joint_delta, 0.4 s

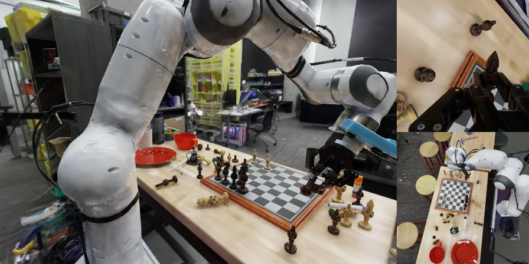R joints -24 26 -3 -93 -2 84 -64, 446 -246 121, -54 20 -82, -45 75 48, 25. Camera -97 -389 391, 64 73 -24, 75 -66 0

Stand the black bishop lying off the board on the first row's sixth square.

R588532499509469413735475
